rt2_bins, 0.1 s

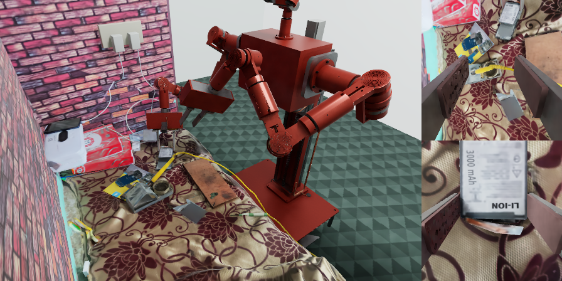R 411 -257 42, 22 35 -91, 84 -54 -1, 63. L 419 -13 306, 29 -48 -83, -90 15 -40, 44. Camera 819 717 793, -46 -68 -56, -83 56 0

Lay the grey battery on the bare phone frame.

0 127 129 124 129 128 126 113 128 128 128 128 128 128 140
